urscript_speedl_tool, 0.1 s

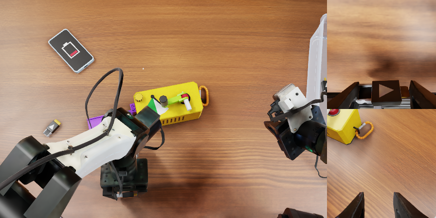R 249 754 221, -39 77 51, 79 0 62, 28. L -73 878 80, 1 91 -42, 100 2 5, 47. Camera 906, 1 95 31, 100 -1 0

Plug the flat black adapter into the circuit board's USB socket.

speedl(in_tool([0.000, 0.000, 0.000, 0.00, 0.00, 0.00]), a=5) # right
rq_move(180) # right
speedl(in_tool([0.092, -0.037, -0.081, -0.19, 0.52, 0.53]), a=5) # left
rq_move(248) # left
